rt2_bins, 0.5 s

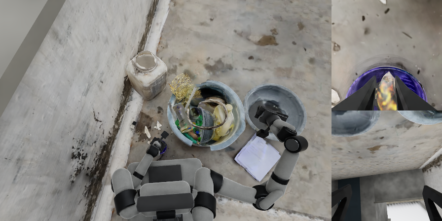R 364 -540 523, 73 -23 -64, 40 91 13, 89. L 328 10 42, 27 -32 -91, -69 -72 5, 24. Camera 61 -8 1404, 36 -2 -93, -7 -100 -1

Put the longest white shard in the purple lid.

0 128 128 128 128 128 128 1 128 128 127 127 128 127 156
